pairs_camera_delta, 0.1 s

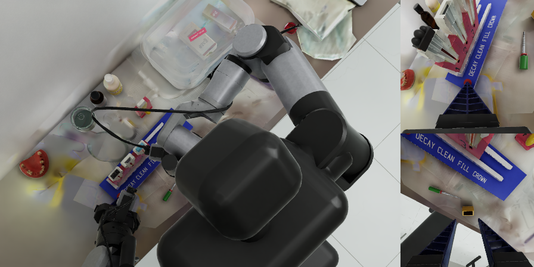R -18 82 1370, -1 20 98, 17 -96 20, 54. L -225 182 1402, -3 -52 85, 91 34 24, 0. Camera 1439, 0 -19 -98

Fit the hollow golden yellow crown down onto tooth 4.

R: position x=+4 y=-2 z=+2 rotation rx=+0.3 ry=+0.8 rz=+0.2 grip=+1 | L: position x=+0 y=+0 z=+0
